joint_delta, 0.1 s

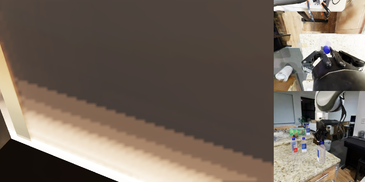R joints 14 -22 5 -147 3 125 19, 381 137 201, 0 0 -100, 0 100 0, 31. Camera 129 945 849, 31 -68 -66, -91 -41 0

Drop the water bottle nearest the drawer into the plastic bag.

R477519471516484505459469
